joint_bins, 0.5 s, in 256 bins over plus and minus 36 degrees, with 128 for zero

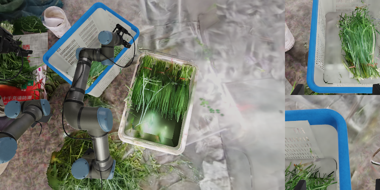R joints -56 -133 -59 -50 76 31, 840 33 406, 52 4 -85, 0 -100 -5, 88. L joints -46 -53 -109 -86 72 40, 371 356 628, 49 2 -87, 0 -100 -2, 87. Camera 398 -472 1537, 17 14 -98, 61 -79 0

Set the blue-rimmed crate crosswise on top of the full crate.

127 129 125 132 128 127 254 128 128 128 128 128 128 254
